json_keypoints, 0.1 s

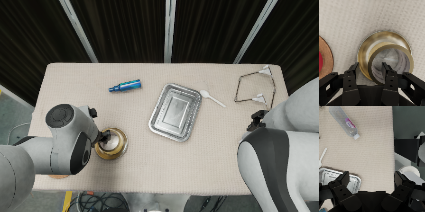R 326 -254 308, -1 0 -100, -100 3 1, 85. L 356 249 75, 2 -1 -100, 35 -94 1, 42. Camera 191 -6 873, 39 3 -92, 6 -100 0
{"right": {"points": [327.8, -253.9, 428.0, 378.8, -255.3, 307.4, 273.9, -252.7, 308.6]}, "left": {"points": [353.2, 249.7, 195.4, 366.3, 219.8, 75.8, 344.7, 277.9, 75.0]}}

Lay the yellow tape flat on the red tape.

{"left": {"points": [354.6, 250.5, 170.1, 365.3, 221.2, 50.2, 344.0, 279.0, 50.0]}}
